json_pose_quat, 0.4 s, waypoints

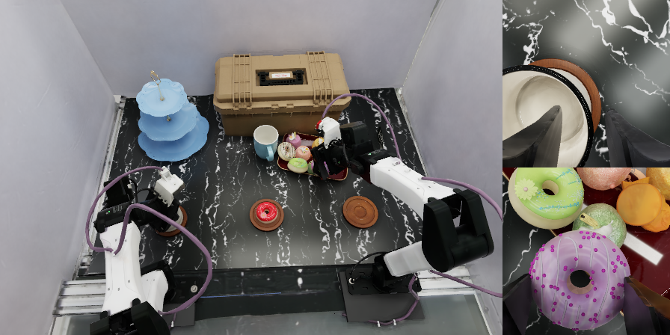R 341 -177 103, 58 39 -71, 56 -83 -1, 61. L 195 280 115, 52 -49 -70, -71 -71 -3, 32. Camera -163 50 934, 52 0 -86, -4 -100 -2
{"right": {"position": [0.341, -0.177, 0.103], "rotation": [0.113, -0.886, -0.269, -0.361], "gripper": 0.061}, "left": {"position": [0.195, 0.280, 0.115], "rotation": [0.137, 0.849, -0.358, 0.363], "gripper": 0.032}}

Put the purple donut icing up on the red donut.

{"right": {"position": [0.270, -0.076, 0.111], "rotation": [0.131, -0.871, -0.307, -0.359], "gripper": 0.046}, "left": {"position": [0.206, 0.275, 0.186], "rotation": [0.140, 0.856, -0.351, 0.353]}}
